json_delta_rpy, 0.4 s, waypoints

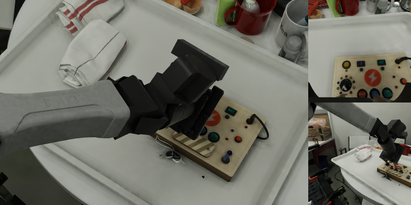R 540 -184 74, 71 2 -71, 0 -100 -3, 53. Camera 169 -383 817, 41 31 -86, 60 -80 0

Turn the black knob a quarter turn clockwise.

{"arm": {"position": {"x": 15.7, "y": 22.3, "z": 12.8}, "rotation": {"roll": 0.2, "pitch": -1.7, "yaw": 18.5}}}
